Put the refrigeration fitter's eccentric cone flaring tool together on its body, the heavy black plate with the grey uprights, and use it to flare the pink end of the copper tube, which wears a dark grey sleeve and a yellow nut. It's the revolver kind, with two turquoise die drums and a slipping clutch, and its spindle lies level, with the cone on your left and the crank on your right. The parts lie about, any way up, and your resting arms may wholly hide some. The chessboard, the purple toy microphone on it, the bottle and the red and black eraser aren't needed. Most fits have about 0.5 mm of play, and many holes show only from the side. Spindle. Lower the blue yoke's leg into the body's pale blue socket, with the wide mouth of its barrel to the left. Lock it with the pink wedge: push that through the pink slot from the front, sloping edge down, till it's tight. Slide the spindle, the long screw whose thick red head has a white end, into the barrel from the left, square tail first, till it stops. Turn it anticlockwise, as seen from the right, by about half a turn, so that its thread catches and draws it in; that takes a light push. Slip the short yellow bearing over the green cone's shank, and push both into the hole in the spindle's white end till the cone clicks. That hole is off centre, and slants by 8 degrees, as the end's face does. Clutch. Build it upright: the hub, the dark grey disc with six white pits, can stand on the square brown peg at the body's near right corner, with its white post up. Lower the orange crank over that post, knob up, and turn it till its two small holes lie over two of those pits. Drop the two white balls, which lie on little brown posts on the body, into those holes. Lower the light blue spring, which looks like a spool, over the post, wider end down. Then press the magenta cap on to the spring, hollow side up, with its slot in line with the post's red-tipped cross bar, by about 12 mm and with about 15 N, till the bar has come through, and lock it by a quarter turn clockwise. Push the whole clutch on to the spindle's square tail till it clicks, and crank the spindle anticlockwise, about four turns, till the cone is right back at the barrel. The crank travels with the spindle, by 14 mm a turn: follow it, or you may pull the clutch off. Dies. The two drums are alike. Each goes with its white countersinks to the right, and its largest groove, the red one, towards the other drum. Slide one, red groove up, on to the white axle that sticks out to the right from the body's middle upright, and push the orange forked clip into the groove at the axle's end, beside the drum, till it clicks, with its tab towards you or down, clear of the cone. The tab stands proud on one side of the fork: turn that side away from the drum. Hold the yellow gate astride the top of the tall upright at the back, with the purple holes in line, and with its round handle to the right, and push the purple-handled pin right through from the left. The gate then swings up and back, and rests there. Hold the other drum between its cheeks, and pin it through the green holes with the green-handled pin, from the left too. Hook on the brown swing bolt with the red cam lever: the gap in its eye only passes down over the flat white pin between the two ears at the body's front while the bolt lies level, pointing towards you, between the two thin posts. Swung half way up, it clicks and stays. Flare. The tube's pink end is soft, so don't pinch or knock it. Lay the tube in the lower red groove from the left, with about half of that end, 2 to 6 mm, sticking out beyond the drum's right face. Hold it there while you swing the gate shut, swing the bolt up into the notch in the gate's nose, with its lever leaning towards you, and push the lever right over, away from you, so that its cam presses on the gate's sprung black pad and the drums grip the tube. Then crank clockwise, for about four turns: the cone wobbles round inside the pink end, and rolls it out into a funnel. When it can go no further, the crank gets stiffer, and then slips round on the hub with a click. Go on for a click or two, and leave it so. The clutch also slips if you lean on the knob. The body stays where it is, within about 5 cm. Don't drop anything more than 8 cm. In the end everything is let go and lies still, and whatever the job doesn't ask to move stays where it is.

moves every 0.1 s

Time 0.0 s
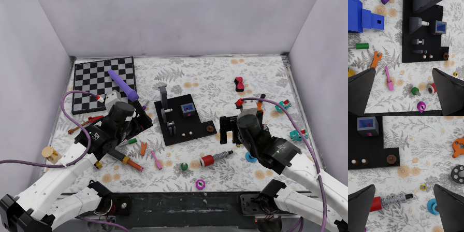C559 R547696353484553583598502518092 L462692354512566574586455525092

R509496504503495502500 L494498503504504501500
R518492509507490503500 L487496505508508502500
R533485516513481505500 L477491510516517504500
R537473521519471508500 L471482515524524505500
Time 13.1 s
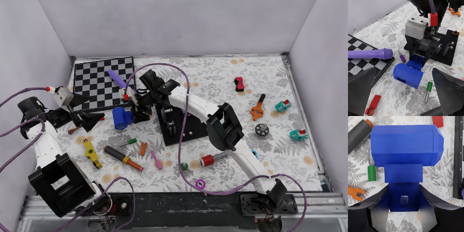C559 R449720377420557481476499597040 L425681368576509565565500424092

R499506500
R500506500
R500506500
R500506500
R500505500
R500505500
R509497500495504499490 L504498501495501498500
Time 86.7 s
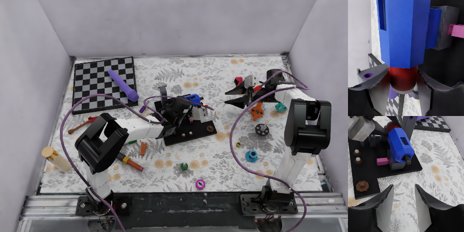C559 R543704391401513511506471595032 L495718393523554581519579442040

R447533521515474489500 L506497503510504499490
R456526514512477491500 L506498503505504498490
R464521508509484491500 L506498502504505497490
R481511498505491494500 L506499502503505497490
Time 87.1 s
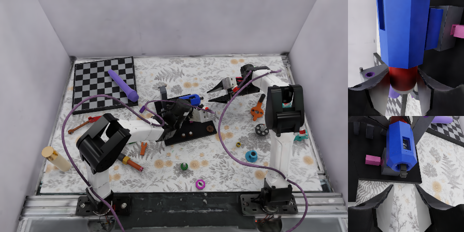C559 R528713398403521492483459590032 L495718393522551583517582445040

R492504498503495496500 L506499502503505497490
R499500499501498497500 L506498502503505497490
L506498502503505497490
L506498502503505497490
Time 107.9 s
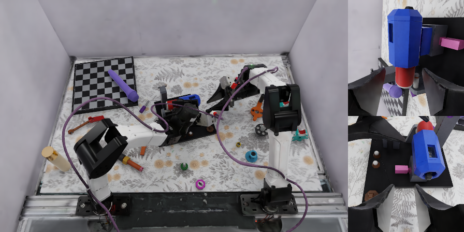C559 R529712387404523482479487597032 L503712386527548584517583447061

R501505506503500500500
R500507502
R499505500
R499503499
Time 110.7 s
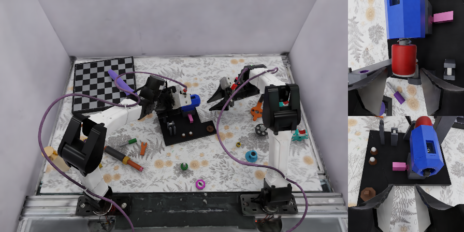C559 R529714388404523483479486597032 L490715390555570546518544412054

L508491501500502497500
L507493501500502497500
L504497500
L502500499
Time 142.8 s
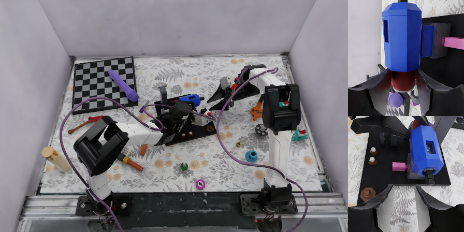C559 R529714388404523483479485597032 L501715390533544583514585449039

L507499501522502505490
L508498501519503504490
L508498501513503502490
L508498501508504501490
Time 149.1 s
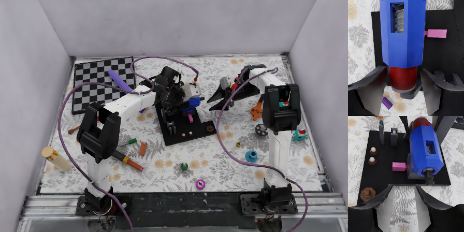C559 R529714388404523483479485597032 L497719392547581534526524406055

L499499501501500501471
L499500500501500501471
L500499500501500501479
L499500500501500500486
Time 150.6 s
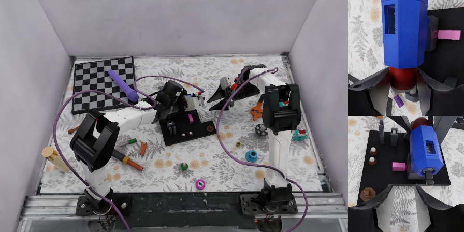C559 R529714388404523483479485597032 L497718392542571557523553418040

L504496503525499505490
L503495503525500505490
L503496503525500505490
L503495502524500504490
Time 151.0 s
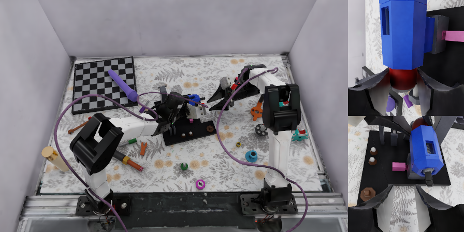C559 R529714388404523483479485597032 L497718393537556574518574435040

L503495502525500504490
L503495502524500504490
L505495503523500504490
L506496503520500503490
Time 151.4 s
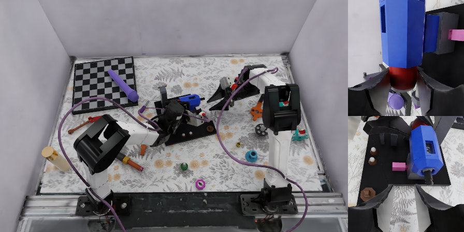C559 R529714388404523483479485597032 L497718393535543583514585450040

L506496502516500502490
L505496502511500501490
L504497501507500500490
L504497501505500499490
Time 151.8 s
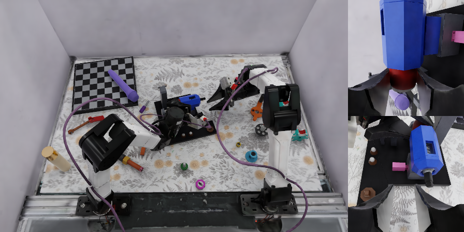C559 R529714388404523483479485597032 L498717393534535587511591459040

L504498500504500498490
L504498500503500497490
L503498500502500497490
L503498500
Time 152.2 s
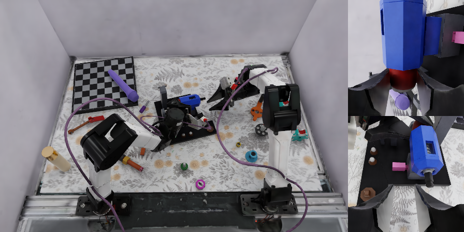C559 R529714388404523483479485597032 L498717393534533588511592461040

L503498500
L503498500
L503498500
L503498500
L503498501
L502498501
L499498502501499499490
L496499502500498500490
L494499503
L491500503500497501490
L489501503500496502490
L488501503500496502490
L490501503500497502490
L490501502500497502490
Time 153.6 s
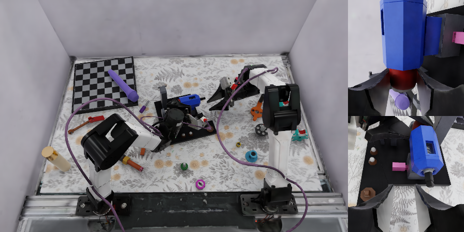C559 R529714388404523483479485597032 L497717393534532588511592462040

L491501502500497502490
L491501502500497502490
L491501502500497502490
L492501501500497502490
L492501501500498502490
L492501502
L493501501
L494501502
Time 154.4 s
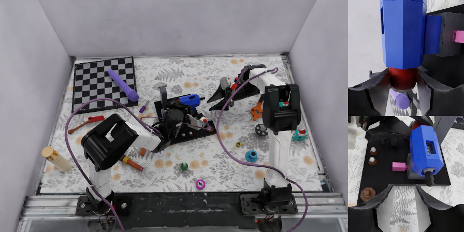C559 R529714388404523483479485597032 L497717393533532589511592463040

L494501501
L494501501
L494501501
L495501501
L495501501
L495501501
L495501501
L495501501
L496501501
L496501501
L496501501
L496501501
L497501501
L497501500
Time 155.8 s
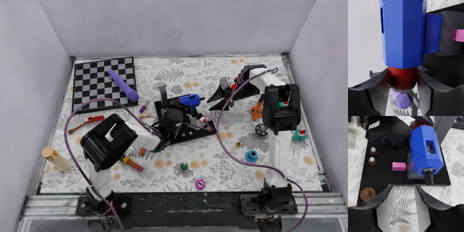C559 R529714388404523483479485597032 L497717393533532589511592462040

L497501501
L497501501
L497501501
L497501500
L497501500
L497501500
L497501500
L498501500
L499500500
L501499500500500500490
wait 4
L501499501500500500522
L501499501500500500522
L502498500501500499519
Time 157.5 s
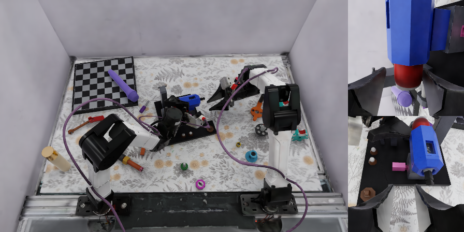C559 R529714388404523483479485597032 L495716394531531590512592464060

L507504497
L507505497
L507505497
L506505498
L504502489
L502500482
L500499478
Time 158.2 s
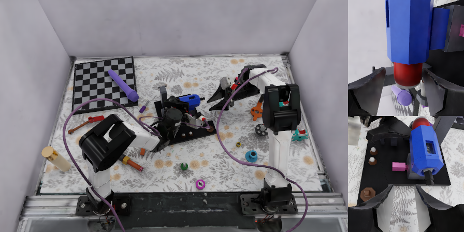C559 R529714388404523483479485597032 L495716394531531590512593464061

L499496476
L499495479499503499500
L501496481499503499500
L509495482499506497500
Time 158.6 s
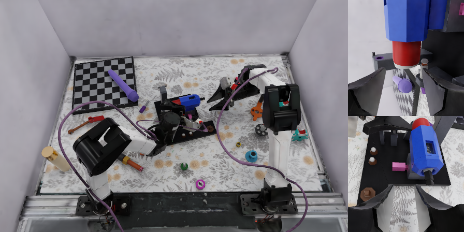C559 R529714388404523483479485597032 L490715389525532591510593465060

L515494482499509496500
L516493482499509495500
L518492481499510494500
L520493483499510494500
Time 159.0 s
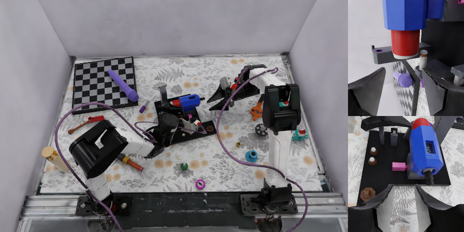C559 R529714388404523483479485597032 L487715387522533592509593464060

L521493487499510494500
L523492490499510493500
L524492490500510492500
L525492491500510492500
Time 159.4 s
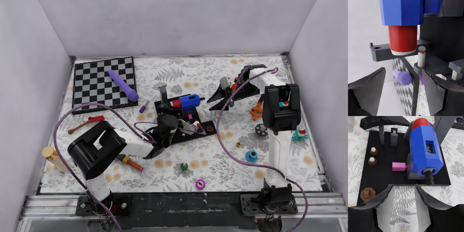C559 R529714388404523483479485597032 L486716386522534591508593464060

L525492491500511492500
L523492492500510493500
L519492494500509494500
L514494497500507495500
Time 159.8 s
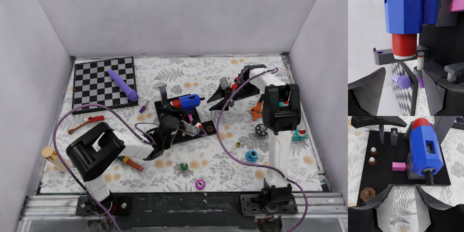C559 R529714388404523483479485597032 L490714384527533590510593463060

L509497499500505496500
L506499500500503498500
L503499501
L501498501
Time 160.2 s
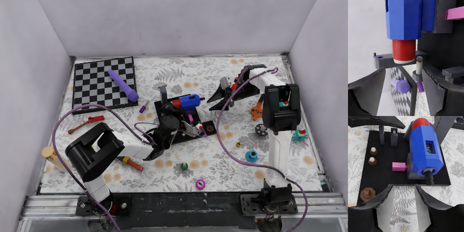C559 R529714388404523483479485597032 L492714384532533589511592462060

L500499501
L499499501
hold
hold
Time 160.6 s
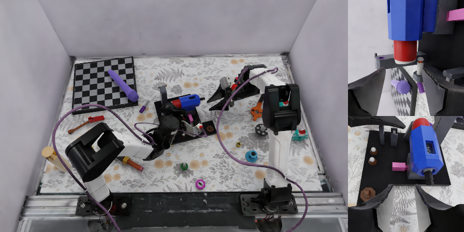C559 R529714388404523483479485597032 L492713384532532589511592463060

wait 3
R498500497500500498500 L488496499498500495500
R496501494 L478492497495501490500
R494502487500501494500 L460483492491502481507
R494501482499502490500 L448475490487503474507
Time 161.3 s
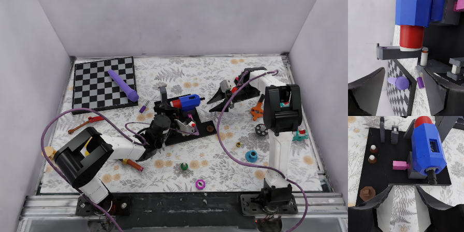C559 R529716386404525484478480596032 L484709383535531588521589460065

R490501472496504483508 L446475486485505470510
R486503466491508477508 L451483482482509470505
R483510453486513469513 L460495479479512472507
R482515447484519464508 L465504477477514475500
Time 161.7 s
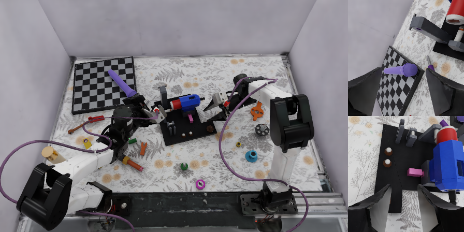C559 R524715373410541483471474592044 L463695382543523587548576456074

R482519442484524459512 L470508476477515476506
R482523434484528455508 L473508475477515476500
R481523428485532452508 L476505474477515475500
R482523424487536450500 L477500475478515474500
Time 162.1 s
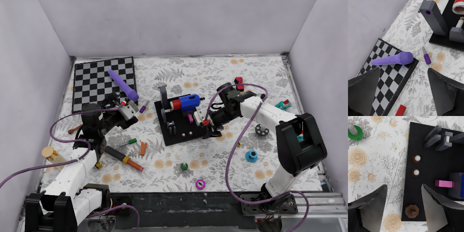C559 R517718356426566484466483592054 L448694378552524582561556444078

R484523422489539448500 L477491476480515472500
R486523420491542447500 L476480479483515471500
R491522428493543451500 L473476478484516469500
R496519434495543455500 L471477478483516467500
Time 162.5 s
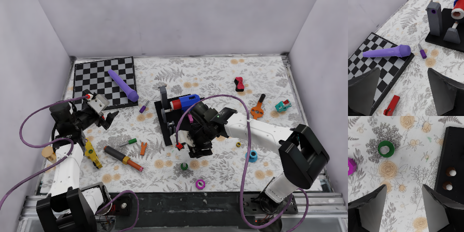C559 R511722340448585487466494594055 L435688375559520578570536438078

R501512454497541465500 L477482478483516469500
R502506475499538476500 L485484478485515471500
R504503493499536485500 L497488481489514477500
R506502504499534492500 L502491484492512482500
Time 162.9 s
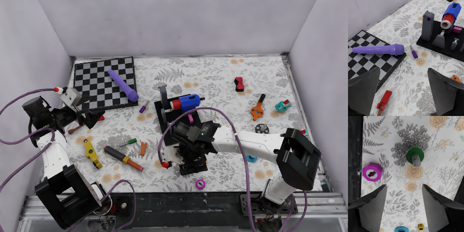C559 R511725326472596493474499597055 L424683372569514571570510430078

R503501507498531495500 L505495487494509486500
R499500506498528497500 L504496490495507489500
R498500505498526498500 L504497492497505491500
R497500504497525499500 L504496494497504493500
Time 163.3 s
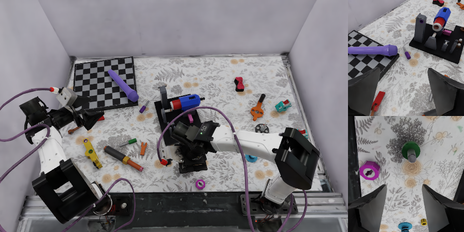C559 R512725328474597496480498598055 L424683370572512568568504427078

R498500501497522500500 L503496495498504494500
R498500498496520501500 L503496495498504494500
R497500497496517501500 L502496496499503494500
R497500496496515502500 L503498496498503494500
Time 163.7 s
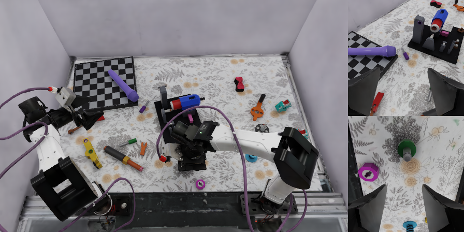C559 R512725329475597499488498599055 L424682370573511567567503426078

R497500496496513501500 L503499497498502496500
R498500496497511501500 L503500498498501497500
R499500496497509501500
R500500497498506500500
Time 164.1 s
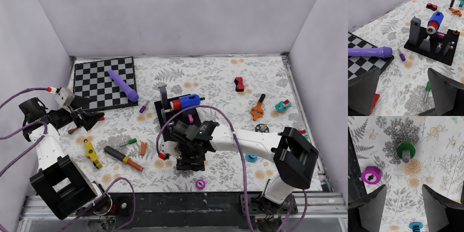C559 R511725328474597499496499600055 L425682369575510565566499425078

R500500497498504500500
R500500498
hold
hold
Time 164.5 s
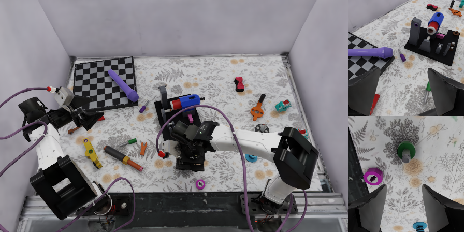C559 R511725328474597499500501600055 L425682369575509566566499425078

hold
hold
L501502499
L501503499
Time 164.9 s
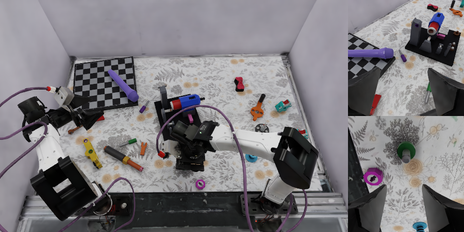C559 R511725328474597499500501600055 L425681369575509566566500425078

L500503499
L500504499
L500503499
L501503499
R493505500500500500483 L500503499
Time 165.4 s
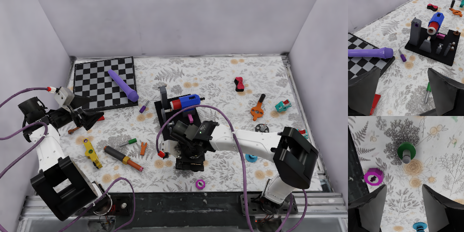C559 R511725328474597499500501600055 L425681369575509566566500425078

R486509501500500499483 L500502500
R486509502500501500487
R483508502
R483506500
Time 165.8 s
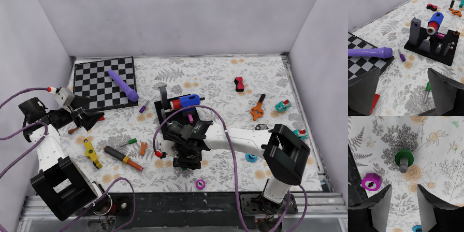C559 R509728329476597498501502600039 L425682369575509566566499425078

R481505500502501502500
R482505499
R484504499
R485503500502501502500
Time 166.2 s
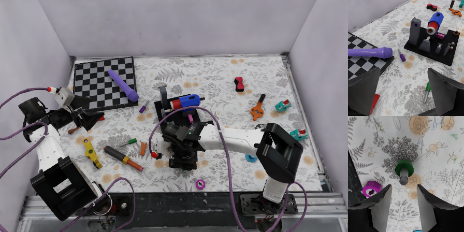C559 R505729329476597497500503600039 L425682369575509566566499425078

R485503500502501502500
R486504500502501502500
R488503499
R491501499
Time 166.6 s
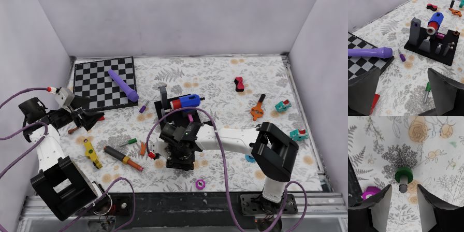C559 R503731329476597497500503600039 L425682369575509566566499425078

R492500499502501502500
R493499500503501501500
R494499499
R495500500
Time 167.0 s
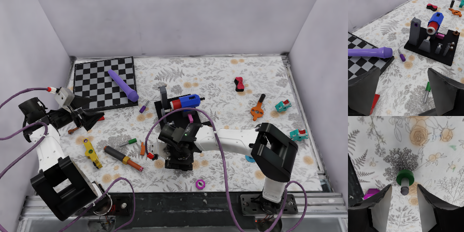C559 R501731328475597498500502600039 L425682369575509566566499425078

R498500501
R500500503
R501500502
hold
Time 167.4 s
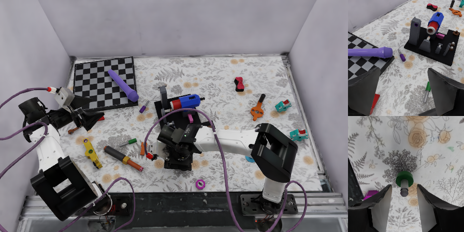C559 R501731329474597500501500600039 L425682369575509566566499425078

hold
hold
hold
R500500500499500500461
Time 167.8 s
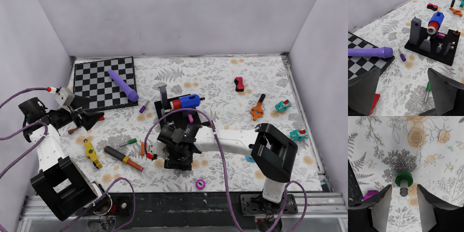C559 R501731329475597500501500600032 L425682369575510566566499425078

R500500500499500500461
R500500499499500500475
R500500500499500500490
R500500500499500500490
R500500500499500500490
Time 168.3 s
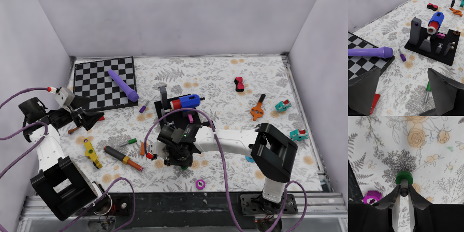C559 R501731329475597500501500600011 L425682369575510566566499425078

R501493499
R501485498
R502472498
R502462498
